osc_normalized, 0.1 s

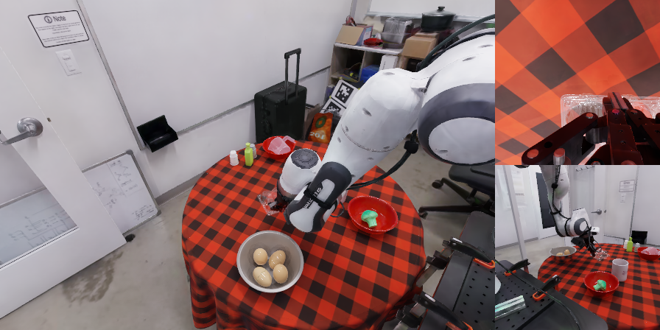R 670 22 44, 31 -13 -94, 38 93 0, 0. Camera 282 508 760, 59 -51 -63, -69 -72 -7

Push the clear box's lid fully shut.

[0.000, 0.000, 0.000, 0.000, 0.000, 0.000, 1.00]
